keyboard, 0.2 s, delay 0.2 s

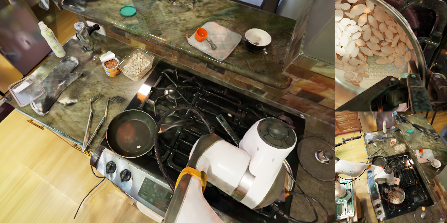R 268 654 122, 16 99 -2, -97 17 17, 8. Camera 987, 2 88 47, 100 -3 0

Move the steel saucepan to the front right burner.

> a1 r1 s1 i1 x4
